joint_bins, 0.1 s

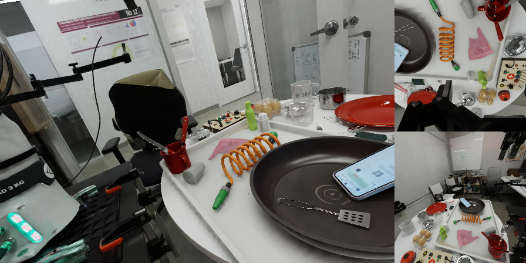R joints 2 -45 3 -145 2 114 -3, 373 33 483, 22 1 -98, -11 99 -1, 88. Camera 237 -474 333, 31 89 -34, 87 -41 -28

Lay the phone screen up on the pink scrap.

125 133 127 126 126 135 128 255
